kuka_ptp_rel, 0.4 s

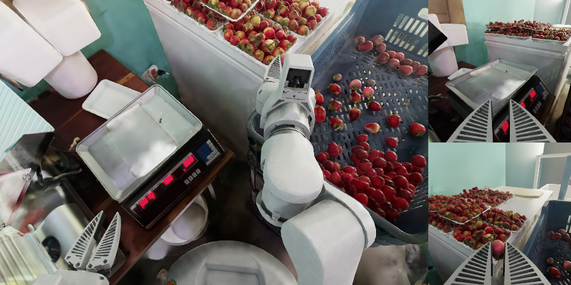R joints -38 8 -18 -128 17 -69 -39, 680 -107 333, 93 -8 -35, -9 -100 -3, 19. L joints 131 14 -11 -162 -16 16 10, 331 265 224, 91 1 -41, 0 -100 -3, 27. Camera 286 -23 767, 40 11 -91, 8 -99 -9

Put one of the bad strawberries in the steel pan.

R: PTP_REL {A1 2.05, A2 -1.51, A3 -6.13, A4 2.41, A5 6.54, A6 -1.89, A7 2.43}
R: GRIP(19.7)
L: GRIP(28.0)
